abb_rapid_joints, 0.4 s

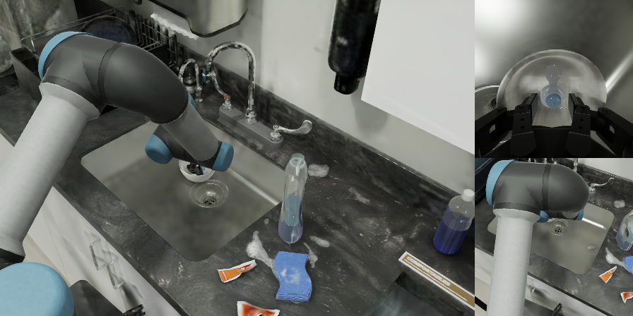R joints -160 -27 85 -161 -92 -105, 654 374 -111, 24 4 -97, 79 57 22, 40. Camera -64 -488 903, 54 52 -66, 70 -71 0
MoveAbsJ [-159.7,-27.2,84.8,-161.3,-92.5,-105.0], vmax, fine, tool0;
g_MoveTo 39.9;

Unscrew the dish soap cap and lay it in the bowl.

MoveAbsJ [-159.6,-30.3,87.1,-160.7,-92.4,-105.1], vmax, fine, tool0;
g_MoveTo 38.7;
